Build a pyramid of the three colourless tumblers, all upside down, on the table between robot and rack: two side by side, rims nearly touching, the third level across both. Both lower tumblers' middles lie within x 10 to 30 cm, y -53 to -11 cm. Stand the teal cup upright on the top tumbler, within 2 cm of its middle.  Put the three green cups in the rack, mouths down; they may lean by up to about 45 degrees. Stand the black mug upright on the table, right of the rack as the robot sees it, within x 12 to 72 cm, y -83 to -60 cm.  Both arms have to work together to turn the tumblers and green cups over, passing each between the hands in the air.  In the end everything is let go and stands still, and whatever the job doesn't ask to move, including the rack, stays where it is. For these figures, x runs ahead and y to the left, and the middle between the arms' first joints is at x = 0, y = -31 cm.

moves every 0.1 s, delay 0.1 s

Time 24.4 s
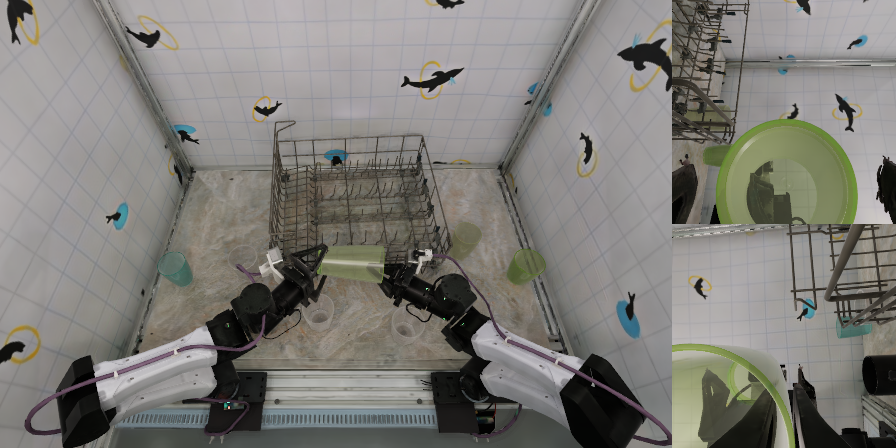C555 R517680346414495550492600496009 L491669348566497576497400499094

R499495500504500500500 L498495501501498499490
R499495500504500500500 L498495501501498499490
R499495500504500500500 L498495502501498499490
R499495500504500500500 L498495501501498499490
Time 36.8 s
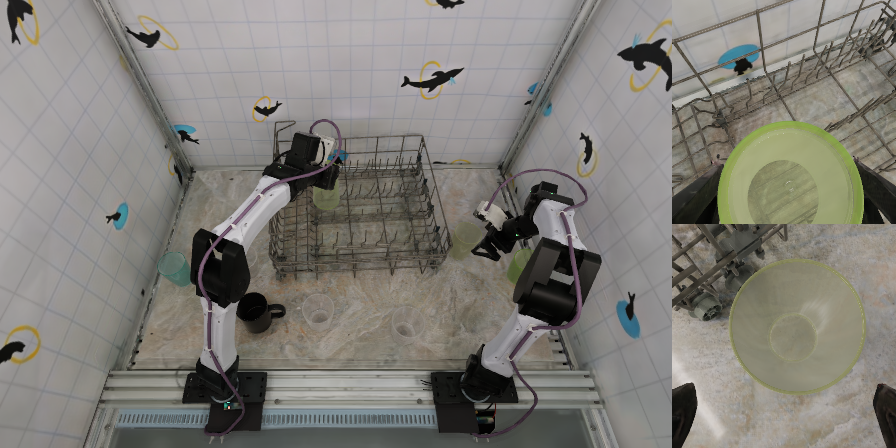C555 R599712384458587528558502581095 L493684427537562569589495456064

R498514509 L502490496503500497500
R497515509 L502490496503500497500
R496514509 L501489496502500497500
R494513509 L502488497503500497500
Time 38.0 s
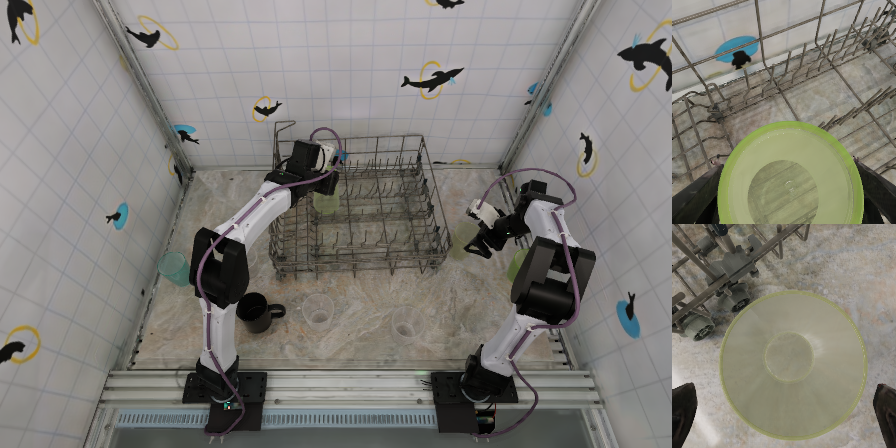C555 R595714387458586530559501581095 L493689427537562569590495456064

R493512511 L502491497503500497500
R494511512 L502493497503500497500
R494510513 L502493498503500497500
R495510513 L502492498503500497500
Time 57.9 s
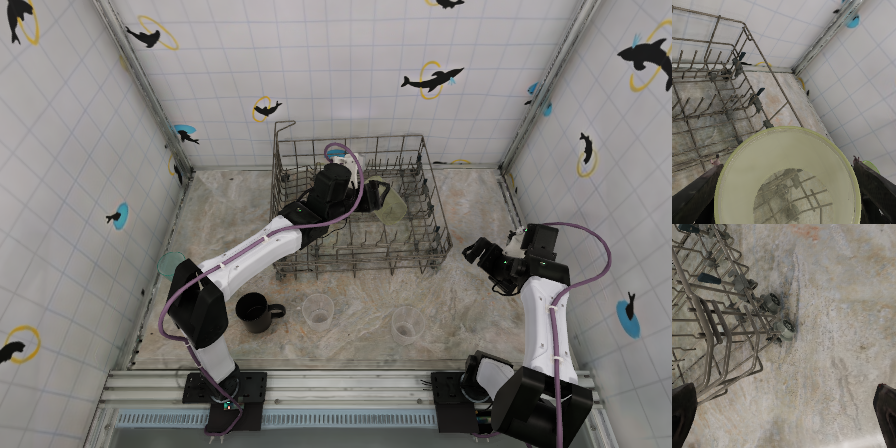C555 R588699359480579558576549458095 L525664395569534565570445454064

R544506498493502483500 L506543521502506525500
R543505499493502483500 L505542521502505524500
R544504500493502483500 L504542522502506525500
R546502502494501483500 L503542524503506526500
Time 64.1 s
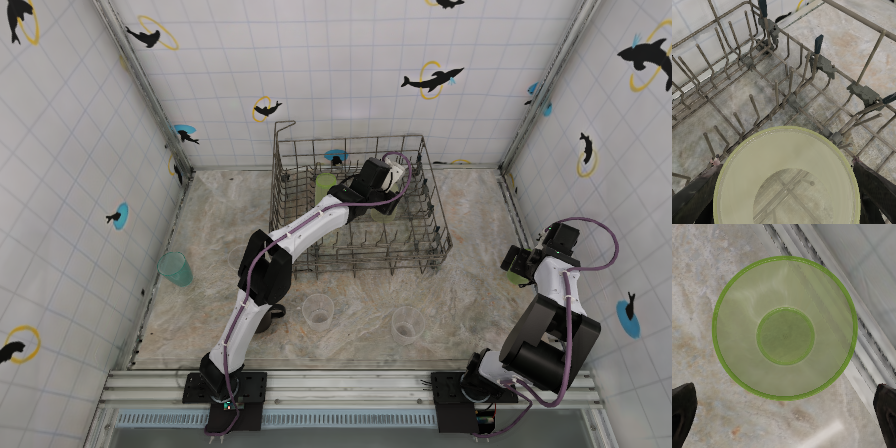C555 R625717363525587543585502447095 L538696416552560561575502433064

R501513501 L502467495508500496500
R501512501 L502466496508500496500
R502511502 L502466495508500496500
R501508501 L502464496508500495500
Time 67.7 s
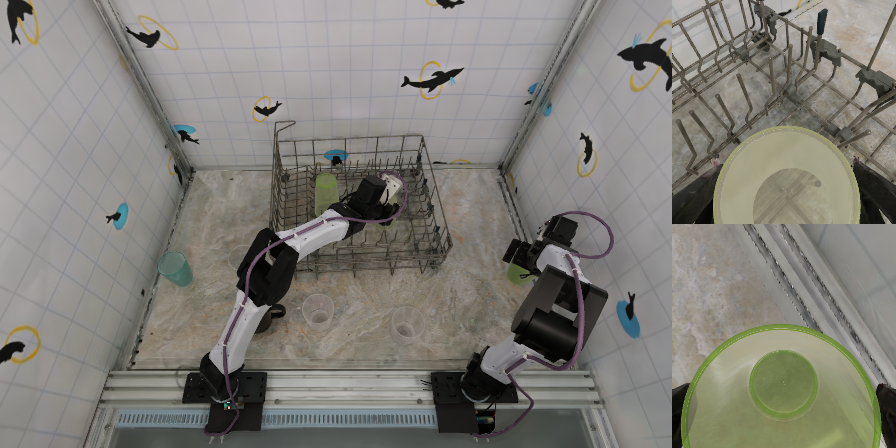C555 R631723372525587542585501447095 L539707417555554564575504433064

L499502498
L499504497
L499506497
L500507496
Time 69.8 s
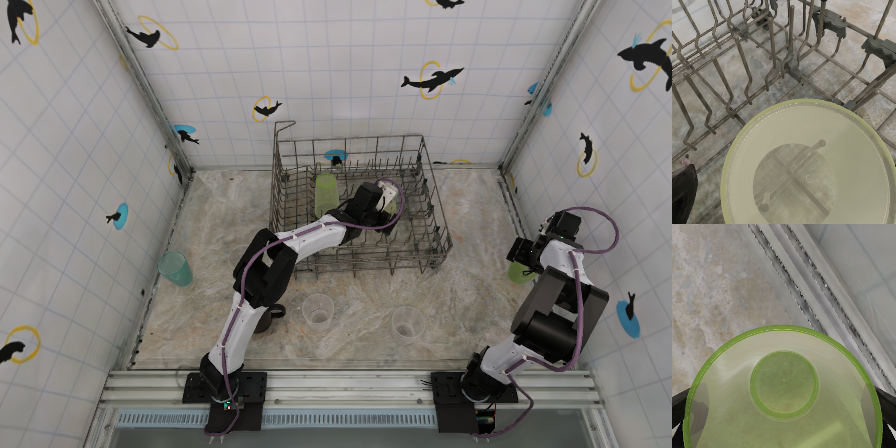C555 R629718371521589540585503447082 L535710413553556563575505434095

R442476479506494523500 L485441469497500484500
R443485478505495523500 L487457469493500482500
R441492476504495523500 L489470470491500481500
R439497473503495525500 L492473471490500480500
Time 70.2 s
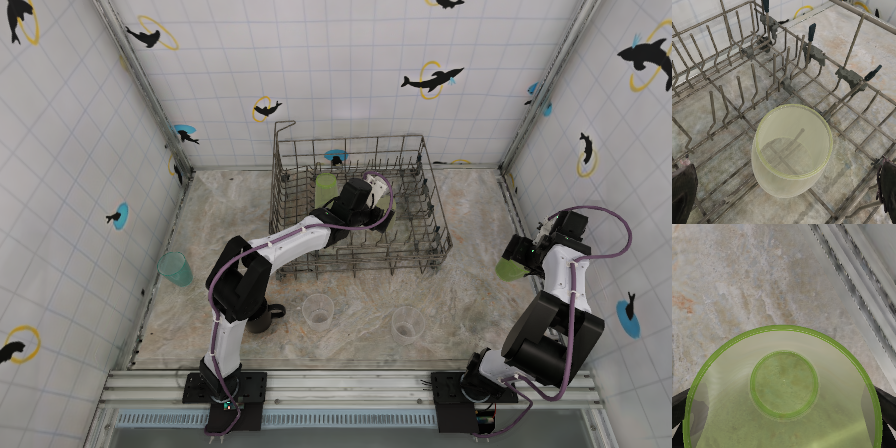C555 R618709367507588548586519453082 L529696404558552563576495435095

R438498472502494525500 L492469473491500479500
R437496474503494525500 L490463474492499477500
R436494475504493526500 L488460475492498476500
R438494477503493525500 L488462477493498478500
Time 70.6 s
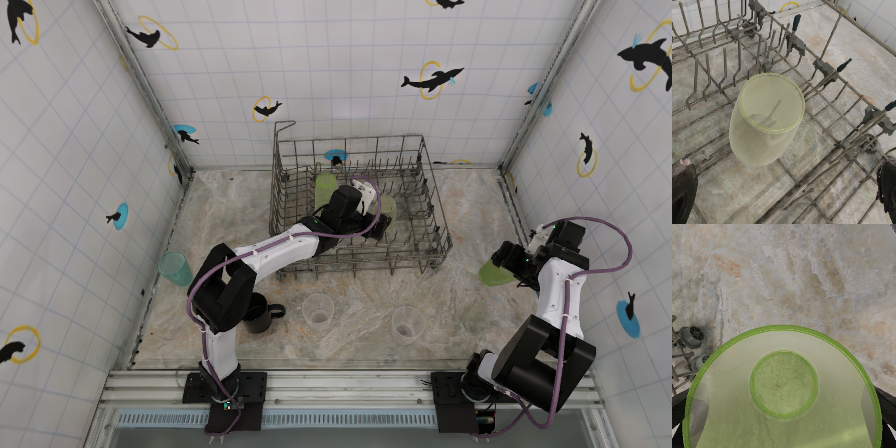C555 R606706360491585552583535457082 L526693396564550559575477438095

R438492478504493525500 L487462477492498477500
R436491480504493526500 L485464474491498477500
R442492481504493524500 L486467476492498479500
R442489484504493524500 L485464474492498478500
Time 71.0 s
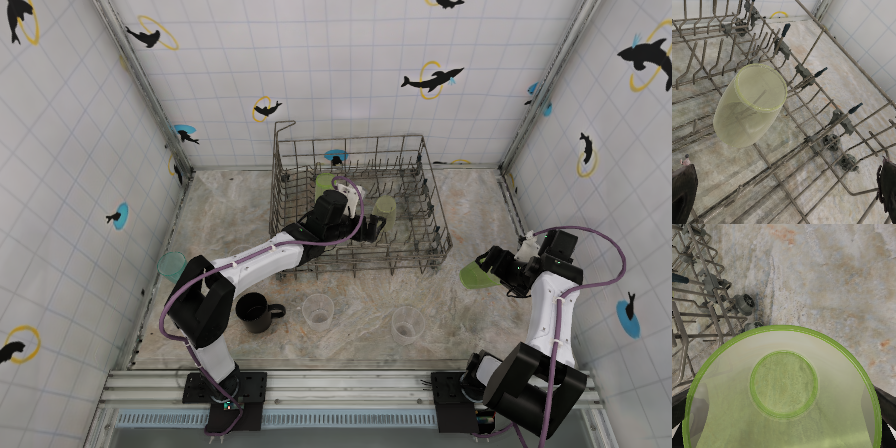C555 R593702356476579557579550464082 L520688389569544557572459445095

R442487487505493525500 L484462473491498477500
R447489488504493523500 L485467475492498480500
R447487491506493523500 L483464475492498479500
R447484494508493523500 L482465473491498478500
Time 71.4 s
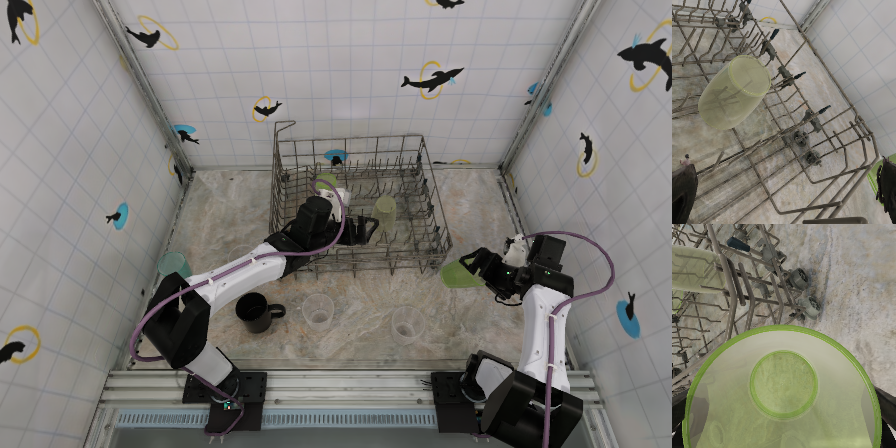C555 R581698354462571560572563471082 L515681382573538557566443452095

R452484496508493521500 L483470475492498481500
R453481499509493521500 L483468474492498480500
R452479502510493521500 L483469474492498479500
R454481501509493520500 L484474475492499480500
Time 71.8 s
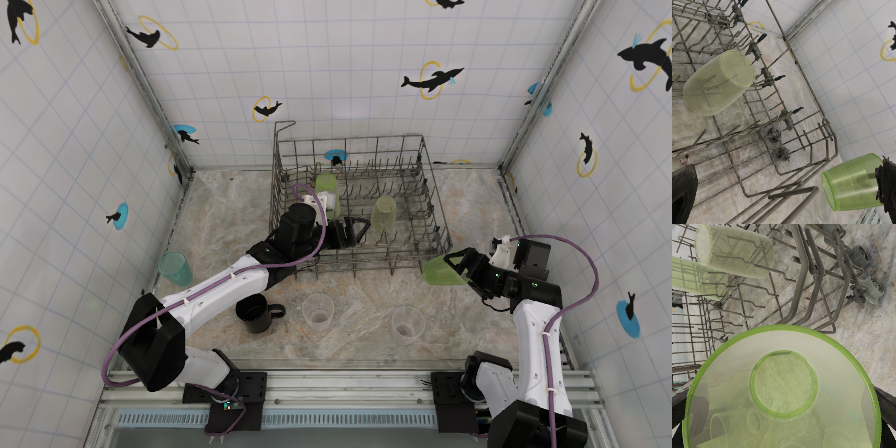C555 R569694354450560563564575480082 L510675374576531557558429461095

R453480498508493522500 L484474475493498478500
R453481496506494524500 L484474474493498477500
R458485494504494522500 L486477477494499479500
R458481494505493523500 L487477476494499478500
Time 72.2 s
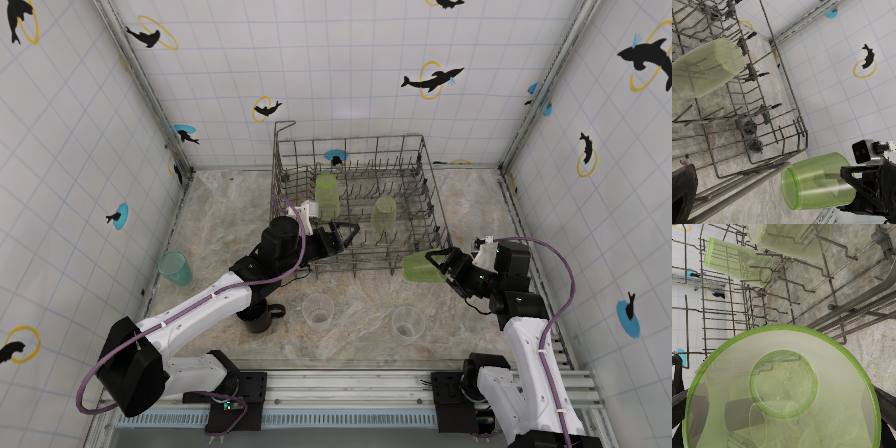C555 R556691353437546563552585489082 L504671367578523558546417470095

R458476496507493524500 L488479475494499476500
R463478496507494521500 L489483477494499479500
R464474495508494523500 L490488476493499477500
R465470496510495524500 L491493474492499476500
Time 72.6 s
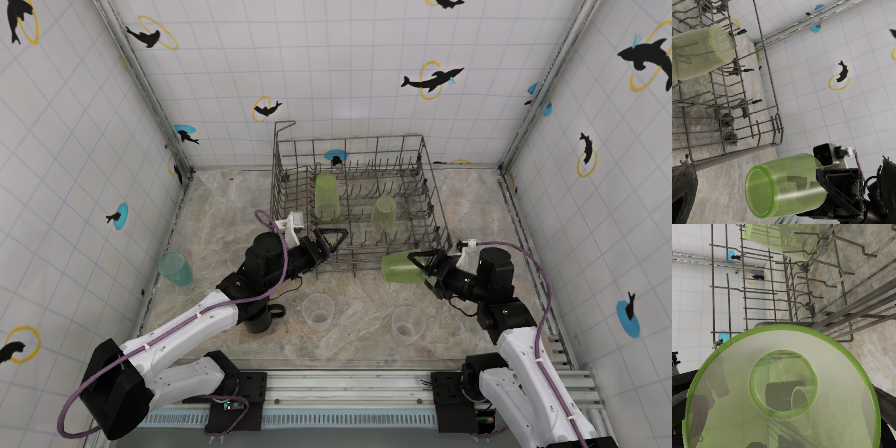C555 R544687352425531559535594494082 L499670362579514559532408479095

R472475496509496520500 L492496478493499480500
R475477495507497519500 L492499481493498482500
R478479496505498517500 L493498484494498482500
R477485494503497516500 L493504482493498484500
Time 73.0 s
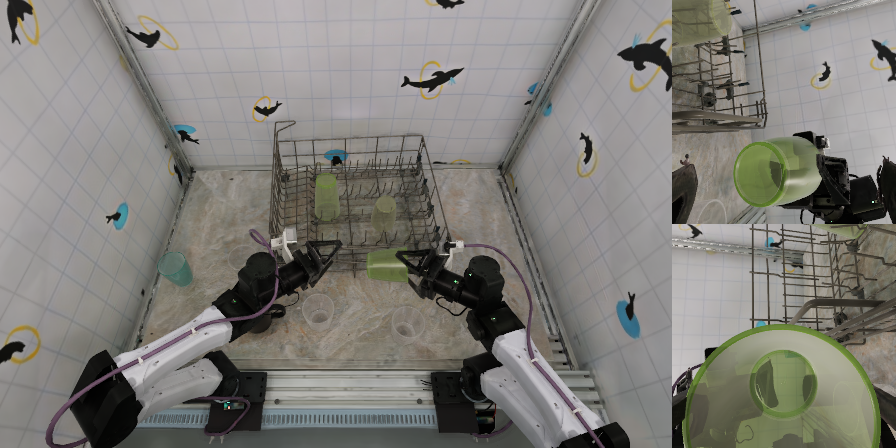C555 R534683350418515556518598500082 L497674355581507558517402489095

R481489495502497514500 L494502486494498485500
R485492496502498511500 L495496488496498487500
R488493495502498509500 L494494491498498488500
R489494494502498507500 L495493491499498490500
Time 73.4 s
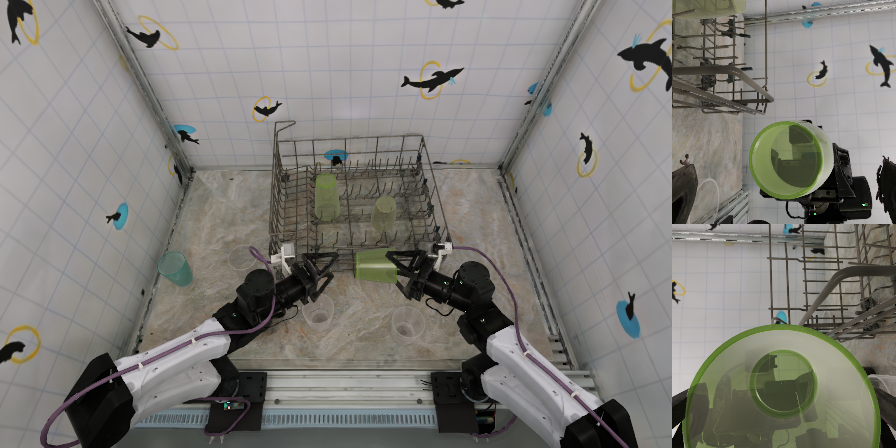C555 R528682349415507552508600499082 L496680350581505558508400498095

R491496494502498506500 L495493492500498491500
R492498494502499505500 L495494492500498492500
R492500494501499505500 L495494493500498492500
R492500494501498504500 L495495493500498493500
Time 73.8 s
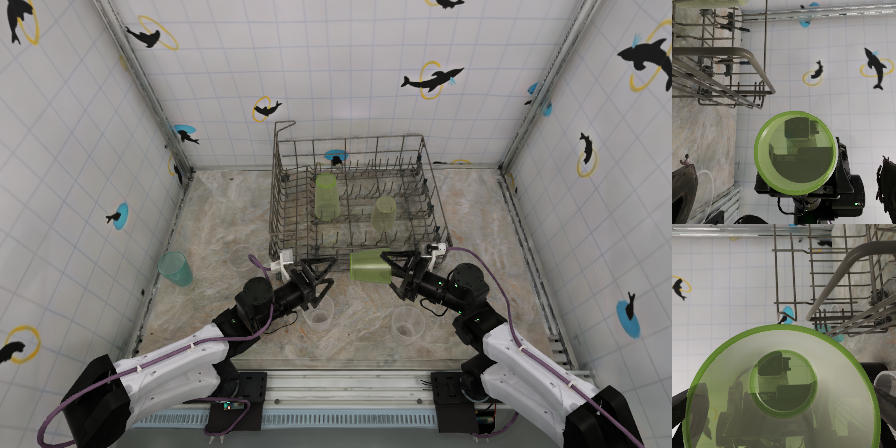C555 R525681348414504551504600498082 L495681348581503558504400501095

R494499495501498504500 L496494495500499493500
R497499496502499503500 L496492497501499494500
R498498495502499503500 L496491498501499495500
R499498495502499503500 L496491498502499495500
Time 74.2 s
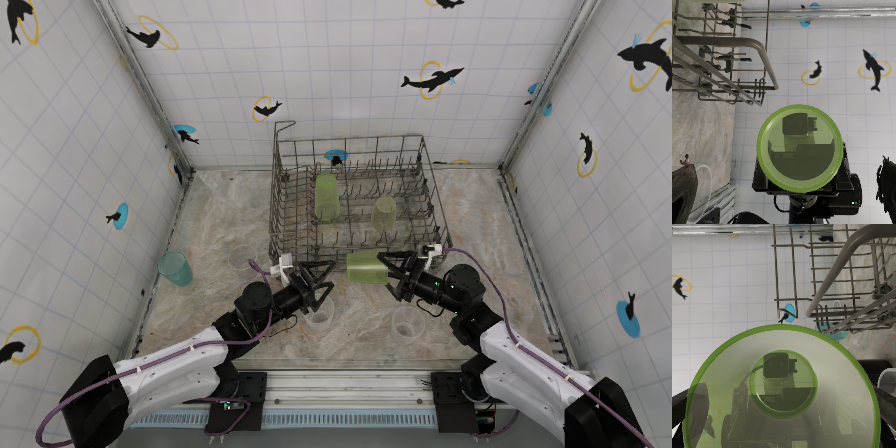C555 R523681348414504550503600497082 L495683347581503559501400503095

R499499495502499502500 L496491498502499496500
R499500495 L496492498502499496500
R500500496 L497492499502499497500
R500498497 L499496500
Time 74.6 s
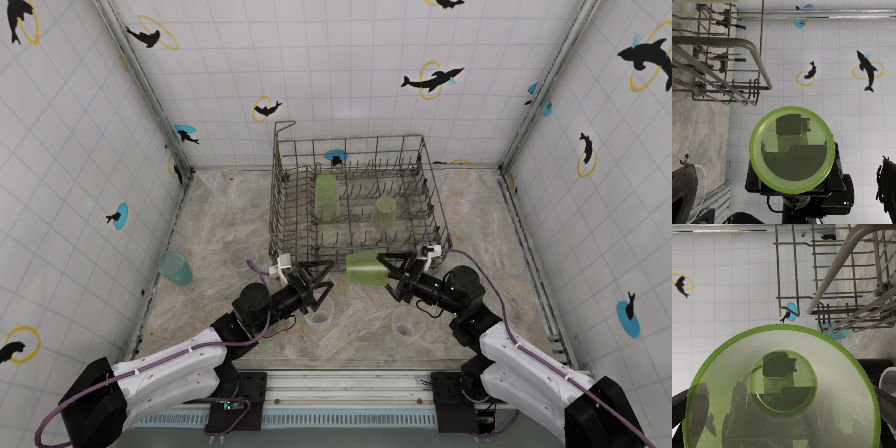C555 R523682348413503550502600498082 L494681346581500559499400502095

R500497498 L500499500
R500497499
R501498499
hold
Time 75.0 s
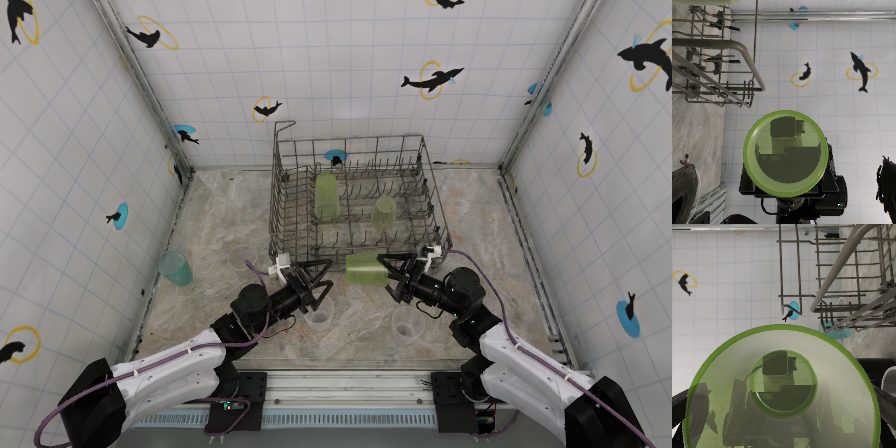C555 R523681347413501549501600499082 L494680346580498559497400501095

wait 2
R500502501
R500502500
R500502500
R500502500
R500502500
R500502500
R500502500
R500502500
R500502500
R500502500
hold
R500502500
R496502501499504500500 L501500499500498500500
R493501502499509500500 L501499499500496500500
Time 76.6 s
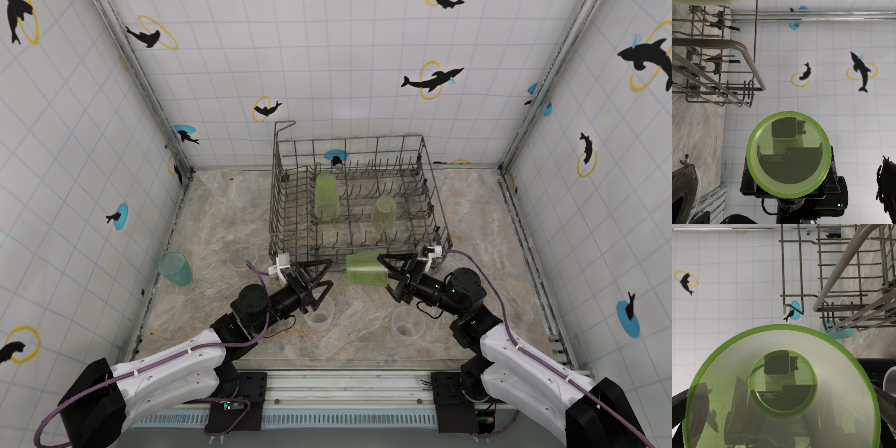C555 R523681347413501550500600499082 L494680346580498559497400501095

R486501495500508500500 L504499495500496500500
R485500493500507500500 L504499495500496499500
R491500496500506501500 L502499497500496500500
R494499497500505501500 L501499498500497500500
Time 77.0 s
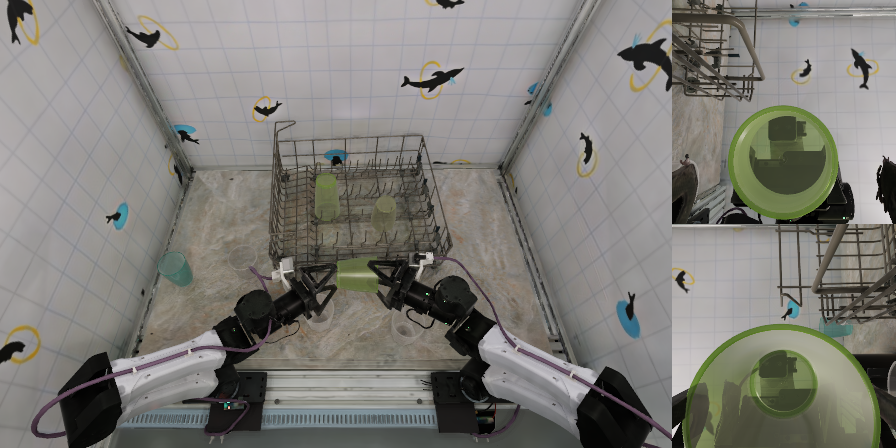C555 R517682343414501551501600499082 L497680343580498560498400500095

R495499497500504501500 L500499499
R493497494500501501500 L501499498
R494497494 L501499498
R497497497
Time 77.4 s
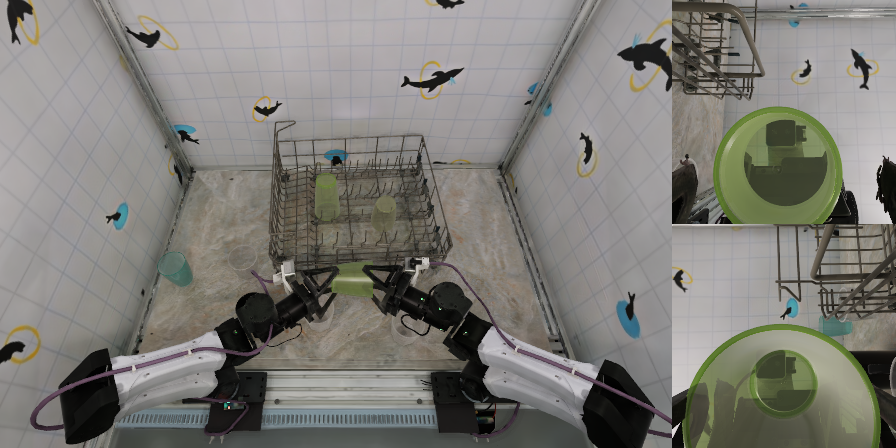C555 R514682340415502552502600499082 L497680342580498560498400500095

R497497497500500501500 L500499499500500500500
R497497496 L500499499
R495497494500498501500 L501499498
R494497493500497501500 L502499497500501500500
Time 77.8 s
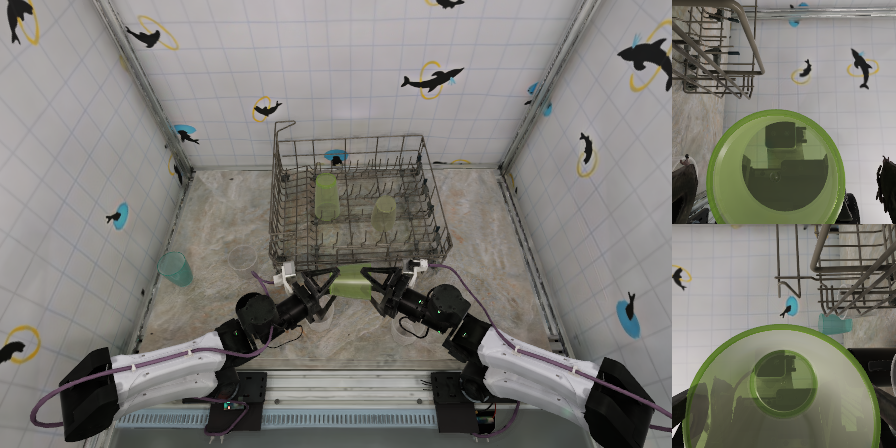C555 R513682339414502551502600499082 L498680341580498560498400500095

R496497495 L501499498
R497497496 L500499500500500500495
R498497498 L500499500500500500495
R499497499 L500499500500500500490
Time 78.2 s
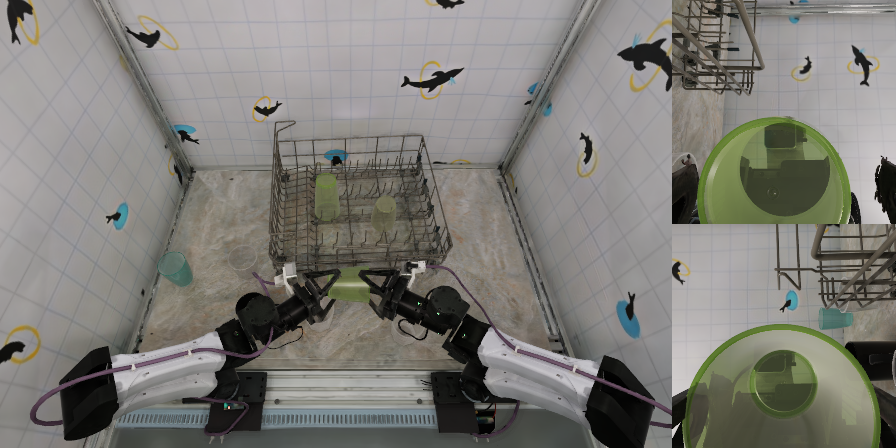C555 R512682338413502550502600499082 L498680340580498560498400500092

R499497499 L500498500500500499490
R499497499 L500499500500500500490
R499497499 L500499500500500500490
R499498499 L500498500500500499490
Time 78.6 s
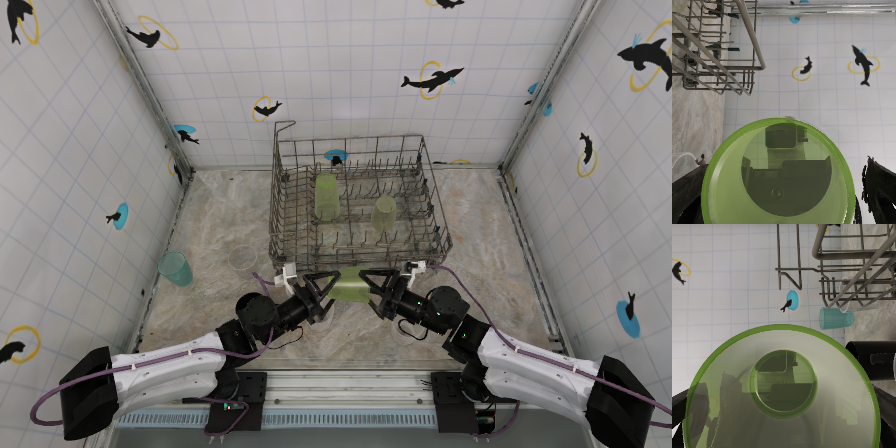C555 R513682338413502550501600499082 L498680340580499560498400500077

R499498499 L500497500500500499490
L500497500500500499490
L500497500500500499490
L500497500500500499495
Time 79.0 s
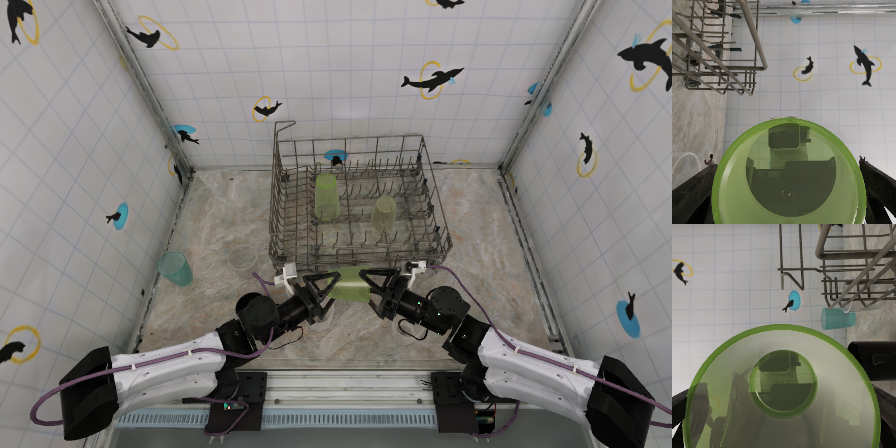C555 R513682338413501550501600499082 L498681340580499560498400501070

L500497500500500499495
L500497500501500499495
L500497500501500499505
L500497500
L500497500
L500497500
L500497500
L500497500
L500497500
L500497500
L500497500
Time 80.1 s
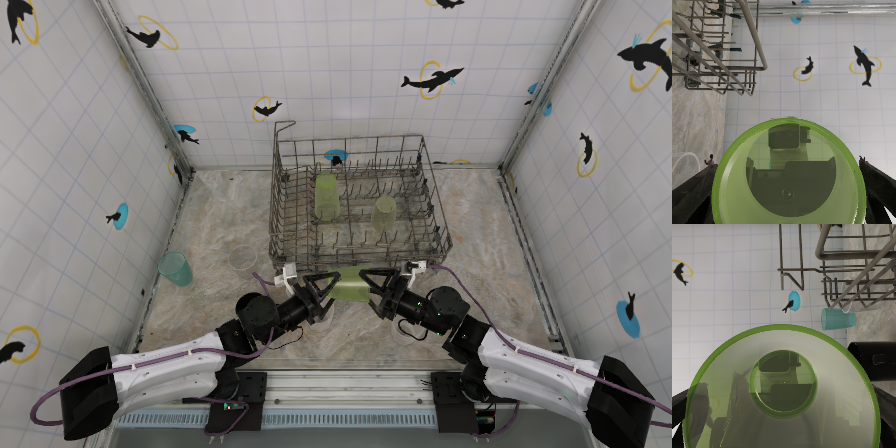C555 R512682338414501550501600499082 L498681340580499560498400501070

L500497500
L500497500
L500497500
L500497500
L500498500
L500498500
L500498500
L500498500
L500498500
L500498500
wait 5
R500501500500500500514
R500501500500500500514
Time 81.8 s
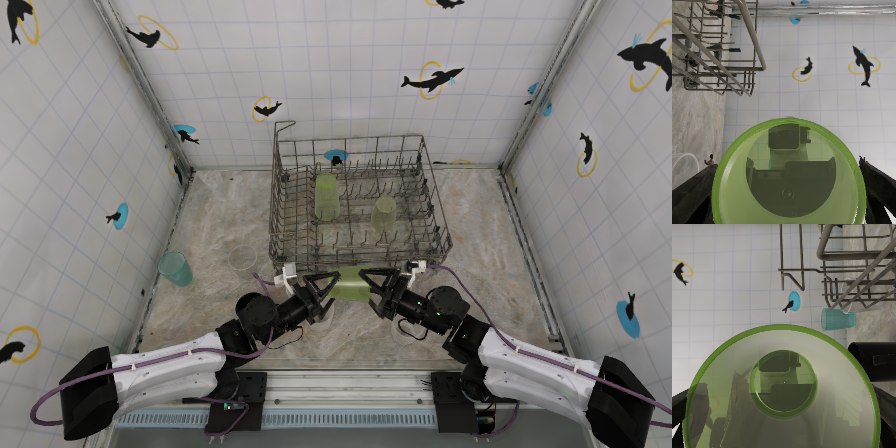C555 R512681338414501550501600499084 L498680340580498560498400500070

R500501500500500500509
L500504500
L500504500
L500504500
R503501502500495500500 L501505501498506502500
R505501502500490500500 L501506501498511502500
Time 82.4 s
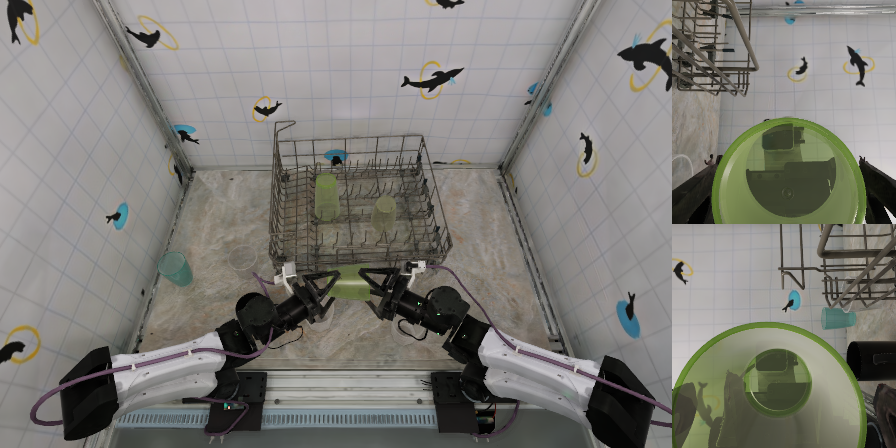C555 R512681337413501549501600499095 L498679340580496560496400499070

R512509511497490497500 L499506509499514506500
R518517516493491494500 L499507514500515510500
R524518517491493489500 L505500515503516514500
R528518516490494485500 L511494512504517516500
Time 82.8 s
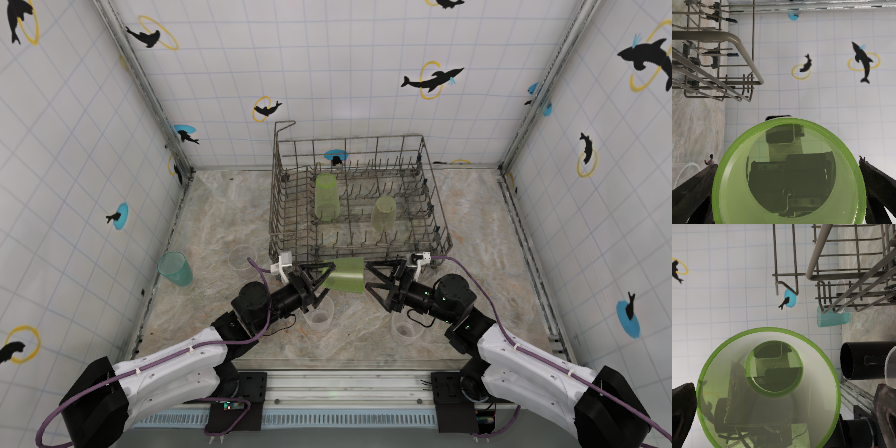C555 R518684343411505546504600495095 L495679347583499555500400498070

R525514509492494485500 L514496506503516516500
R526508509495496485500 L513499506503515518500
R529507511496497484500 L512503509503514519500
R526505511497499486500 L510505509502512518500
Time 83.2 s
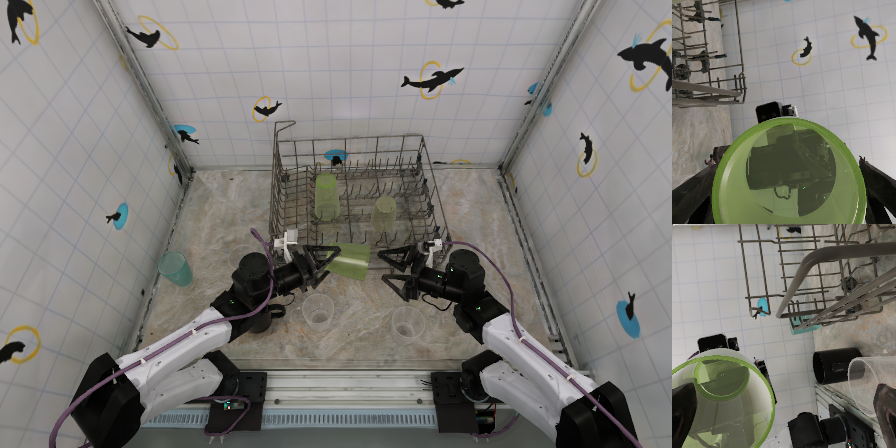C555 R527685350413520545516598489095 L499671353589502546509401487070

R527505513498499485500 L509504510503513518500
R529507514498499483500 L508504510503514519500
R526506513499499485500 L507506509502512517500
R527504515500498484500 L506506509502512517500
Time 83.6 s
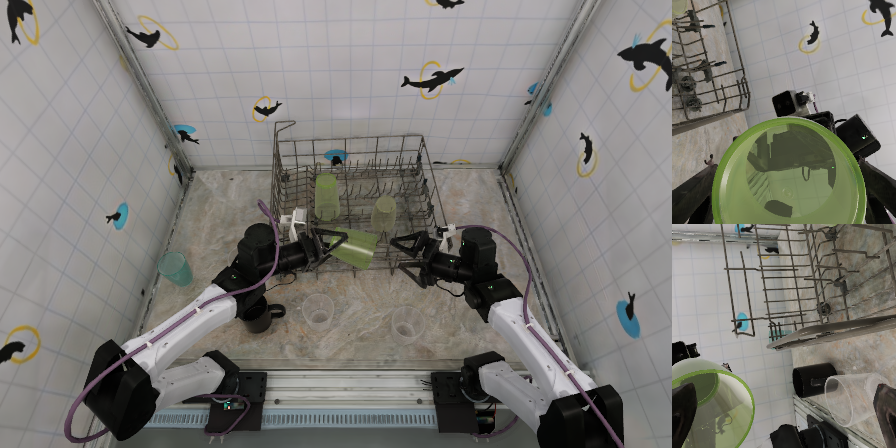C555 R535682358418532548530595488095 L502665359592510539520405476070

R527506516500498482500 L505509510502513518500
R525505515500498485500 L504511510500512516500
R526505516501498484500 L502512510501512516500
R529507518501498482500 L502514509501513517500
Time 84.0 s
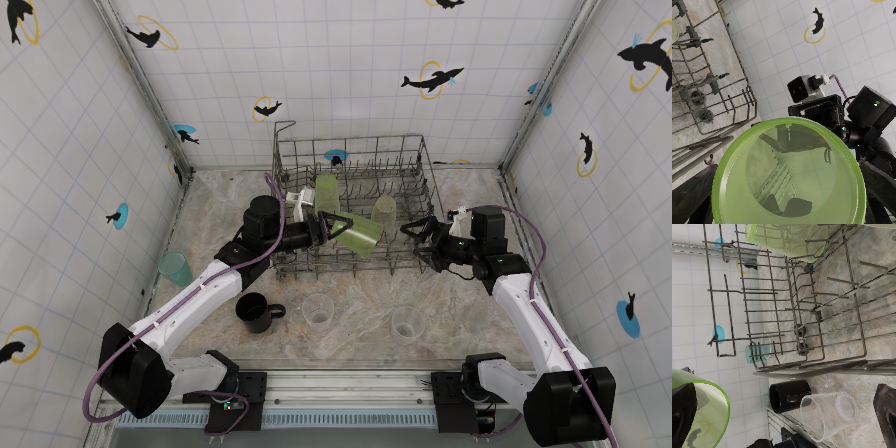C555 R543681365424542549543590490095 L504660365593517533529411465070

R528506519500499483500 L502514509500512516500
R531508521501499482500 L501515510501512516500
R533511522500499481500 L501519509501512517500
R533512522500500482500 L500520508500512516500
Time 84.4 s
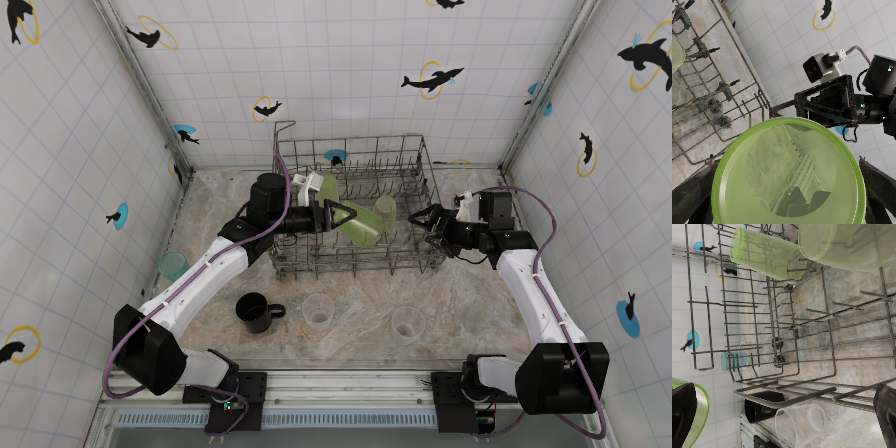C555 R549680373430551549556583494095 L506658371593525527536419453070

R535513523500500481500 L500522508500512516500
R536514523500499481500 L499524507501512517500
R536513523499500481500 L500524506500512516500
R538516523499500481500 L500526505501512517500
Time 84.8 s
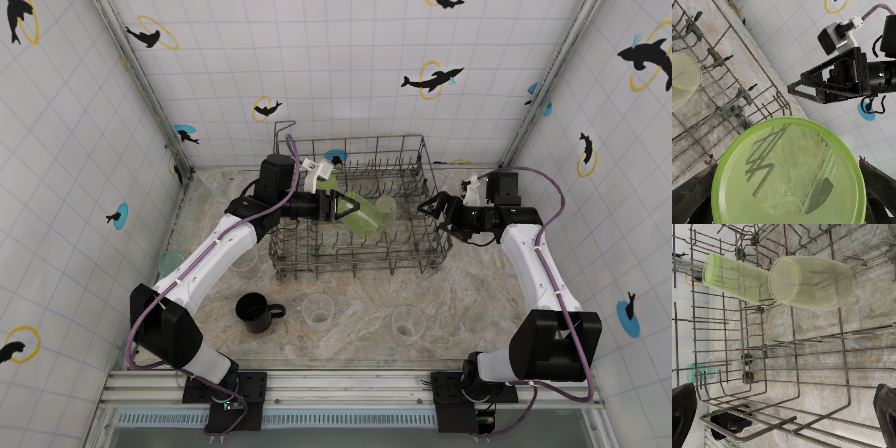C555 R558681383438560551568573497095 L508659377591534523541430442070

R539517522498500481500 L499529504501512517500
R539517522498500481500 L498529504500511517500
R540519522498500481500 L498532503500511518500
R541520521498500481500 L497534503501511519500
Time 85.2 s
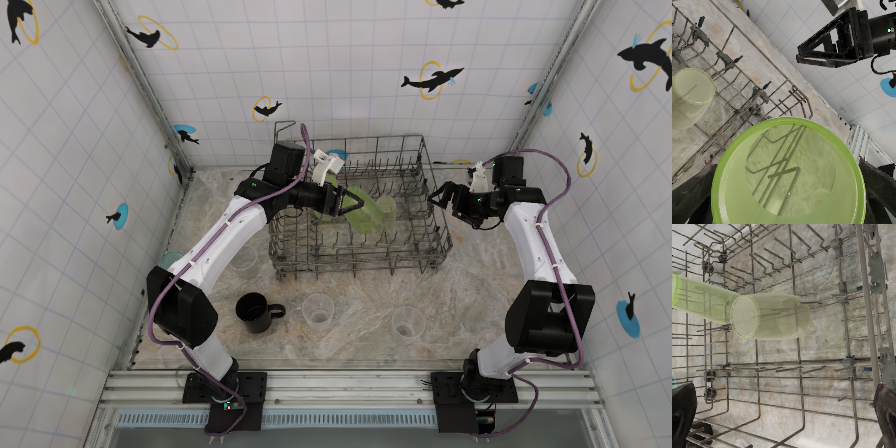C555 R567683393448568552579561499095 L510661382589543518542442430070

R540520519497500482500 L497534502500510518500
R541521520497500481500 L497536500500510519500
R541523521497500480500 L498537498501510520500
R540522519497501481500 L498536497500510519500
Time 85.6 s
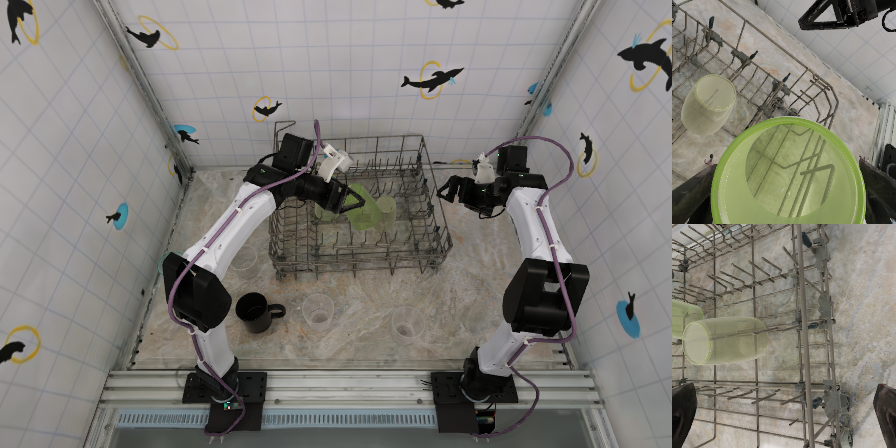C555 R576687402459575552588548501095 L511665387584552516542456421070

R541524520496501481500 L500537494500511519500
R542525521496501480500 L502538492501512519500
R539524519496501481500 L501537491500511518500
R538527519496501482500 L501538491500512518500
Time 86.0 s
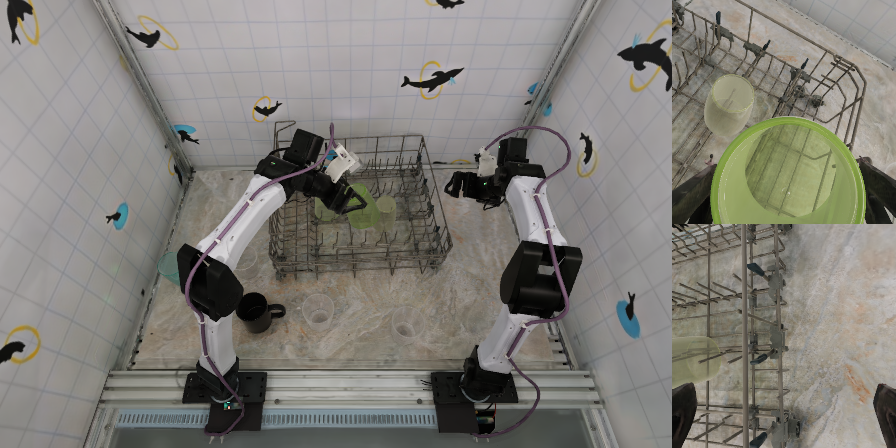C555 R585692411472580553595532502095 L513670389578560515539472412070

R537528521496500481500 L501539492501513519500
R534524519497500484500 L500536491499511517500
R531525518497500485500 L499537489498511517500
R528523517497501487500 L498536487497510517500
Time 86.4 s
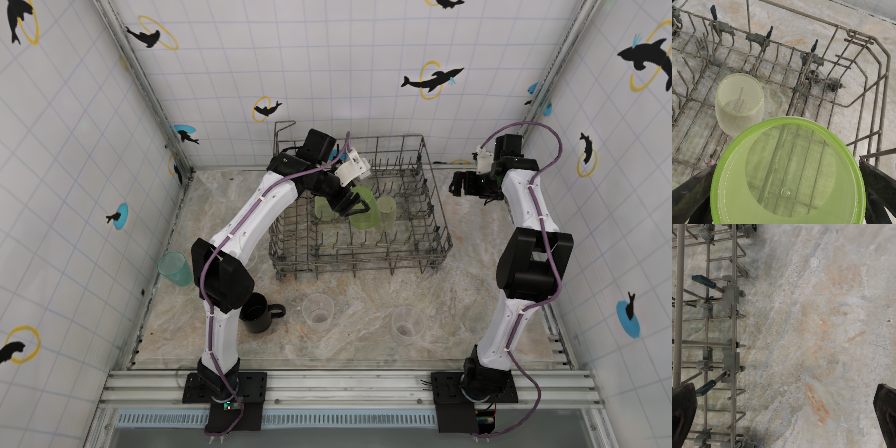C555 R591699418482584551598519504095 L516675391572567515532486406070

R527520518498501488500 L497534487496509516500
R524519516498501489500 L497534486495507515500
R521516511498501490500 L495532486493506513500
R519514508499501492500 L495530486493505512500
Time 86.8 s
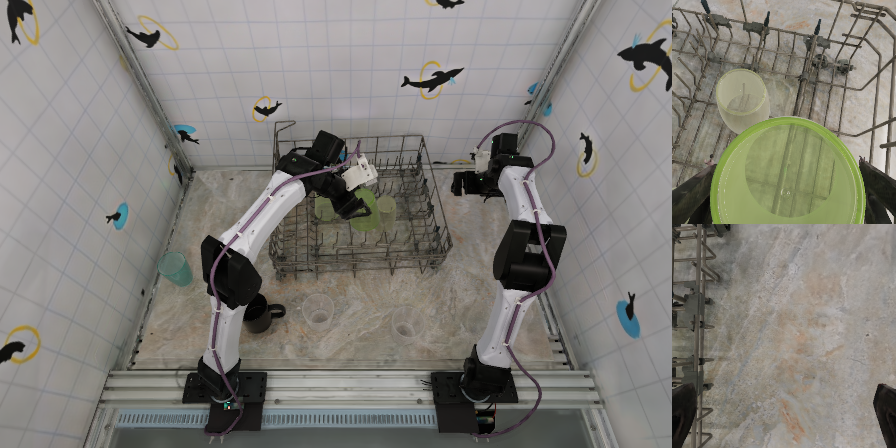C555 R595704423488586550599511505095 L518679391567573514525495403070

R517513507499501493500 L496528487492504511500
R517513507499501494500 L496528487492504511500
R516514508498501494500 L497528487492504511500
R516514507498502494500 L496529486491504511500
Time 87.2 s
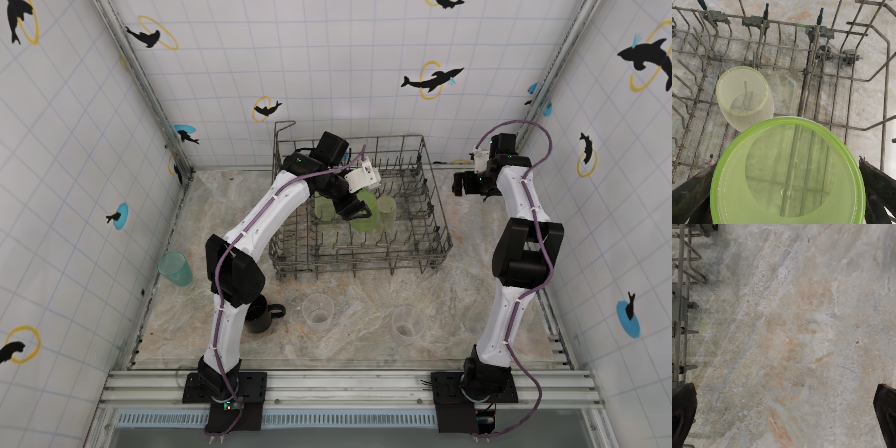C555 R596706425491586550600507506095 L519681392565575515522500402070

R516514507498502495500 L496529486491503510500
R515512504498502495500 L496527485490503510500
R513510503499502496500 L494525485490502509500
R512508501499502496500 L494524484489501508500
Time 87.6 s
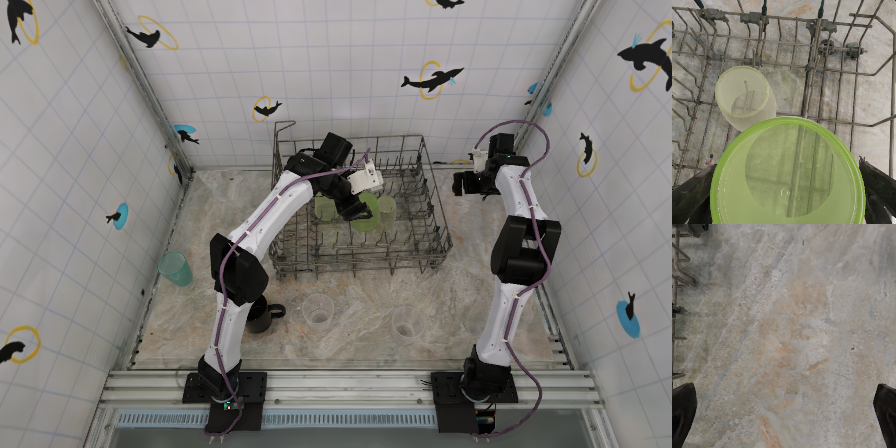C555 R597707427493587550600505506095 L519683393563576515519503402070

R512508501498502497500 L493524483489501508500
R512509499498502497500 L493524483488501508500
R512509499498502497500 L493524483488501508500
R510508498498502497500 L493522484489500507500
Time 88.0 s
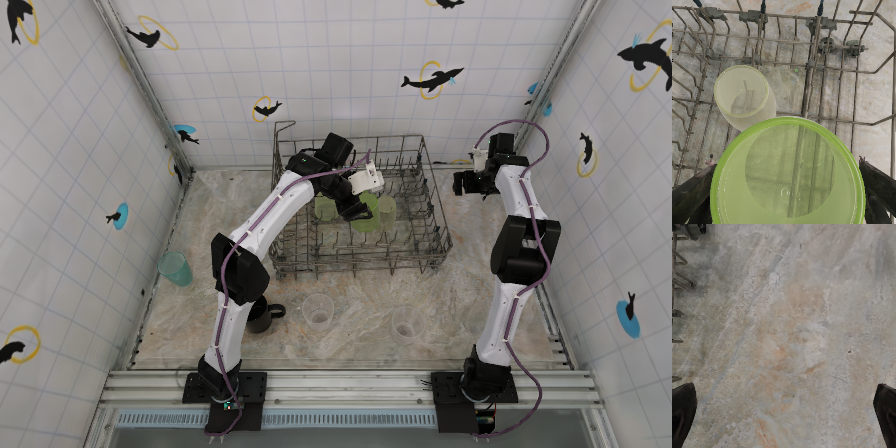C555 R598707428494586550600503506095 L519684393562577514519502402070

R509507498498502498500 L493516486491500506500
R506505499 L494509489494500504500
R503503499 L494507492495500503500
L496504495497500502500
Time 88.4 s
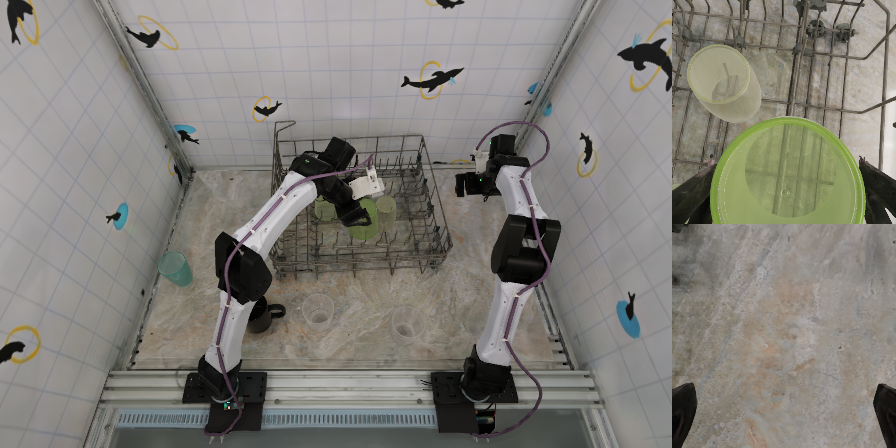C555 R600709427497587549600501505095 L519688390559580508518497402070

L498503497
L499502499
hold
hold
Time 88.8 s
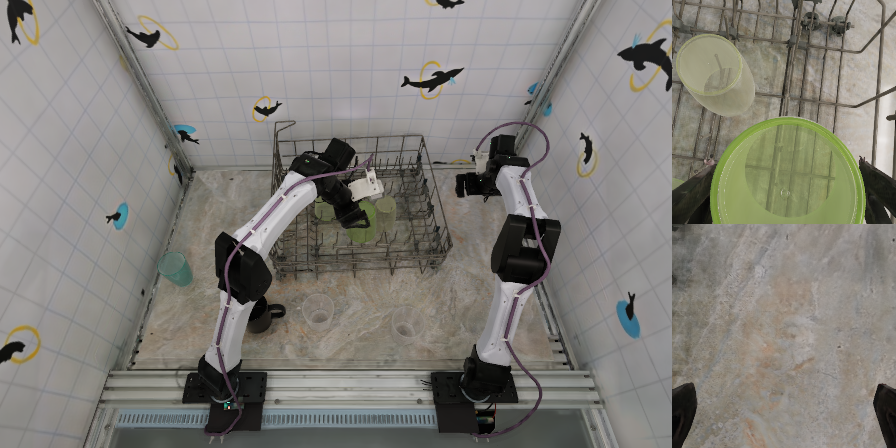C555 R601710427497587549600501504095 L518688389558581507518495402070

L499503502501500499500
L498506503503500498500
L498505504504500497500
L500496507507500495500
L502482509511500492500
